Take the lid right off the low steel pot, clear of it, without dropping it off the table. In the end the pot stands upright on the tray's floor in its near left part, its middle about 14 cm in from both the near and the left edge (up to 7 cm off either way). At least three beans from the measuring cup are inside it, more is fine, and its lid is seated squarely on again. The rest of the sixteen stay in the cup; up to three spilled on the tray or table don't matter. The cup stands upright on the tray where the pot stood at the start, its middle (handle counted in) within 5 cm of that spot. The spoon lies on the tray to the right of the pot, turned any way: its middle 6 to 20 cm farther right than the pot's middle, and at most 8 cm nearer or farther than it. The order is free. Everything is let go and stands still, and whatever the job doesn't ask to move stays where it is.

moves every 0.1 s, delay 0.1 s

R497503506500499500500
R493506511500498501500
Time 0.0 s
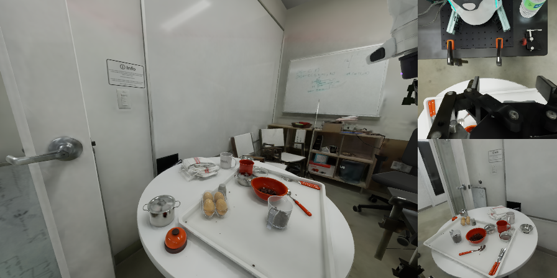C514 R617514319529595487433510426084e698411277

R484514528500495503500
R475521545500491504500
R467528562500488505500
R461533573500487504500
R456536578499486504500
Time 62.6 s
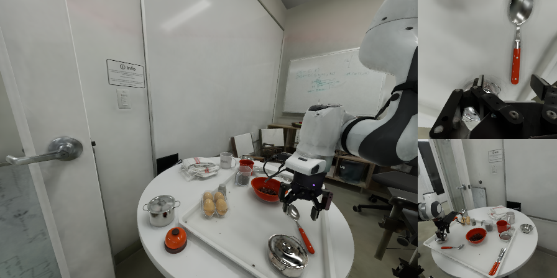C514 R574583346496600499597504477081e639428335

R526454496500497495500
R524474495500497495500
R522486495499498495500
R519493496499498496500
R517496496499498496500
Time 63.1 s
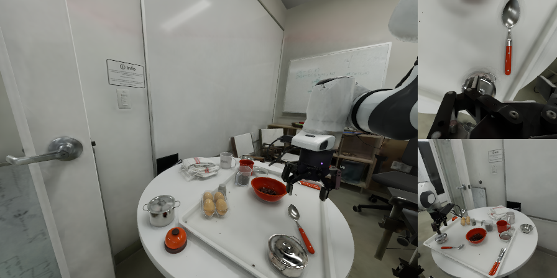C514 R577573346497600500597503477084e648419329

R516496497499498496500
R515495497499498496500
R512495498500498497500
R508495499
R505496499
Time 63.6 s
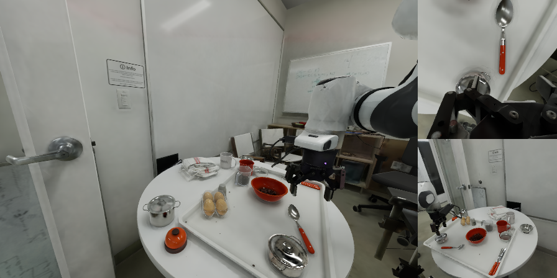C514 R580572345500600500598500479084e649418328

R502498499
hold
hold
R499502501
R499502501
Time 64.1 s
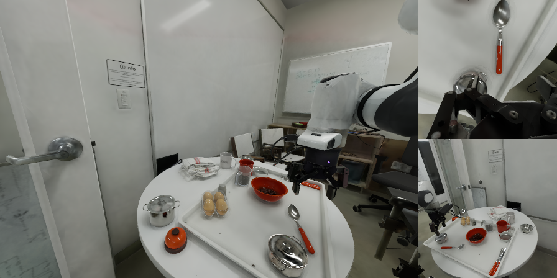C514 R581571345500600500598500479084e650417326

R499502501
R499502500
R498502500
R498502500
R498502500
R498502500
R498502500
R498502500
R498501501
R498501501
R498500501
R498500501
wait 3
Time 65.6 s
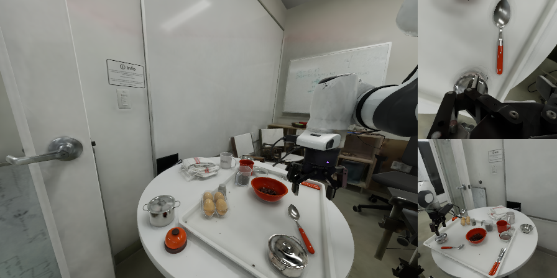C514 R581572345500600500598500479084e649417327

done
